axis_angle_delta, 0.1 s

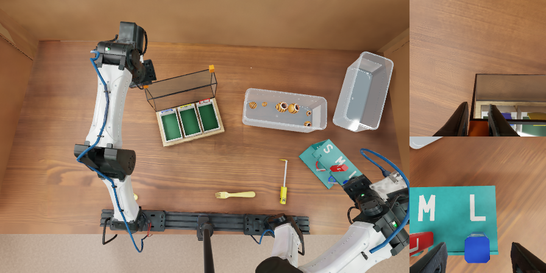R 155 -476 196, 36 -42 -83, -76 -65 0, 49. L 491 231 188, 25 9 -96, 29 -96 -1, 16. Camera 156 9 862, 20 0 -98, 4 -100 0

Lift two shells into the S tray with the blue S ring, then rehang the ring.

right position: 0.6 -0.1 -1.2; rotation: 0.40 0.16 0.90 1.4; gripper: 4.8
left position: -0.3 -0.4 -0.3; rotation: -0.29 0.79 -0.54 1.6; gripper: 1.1
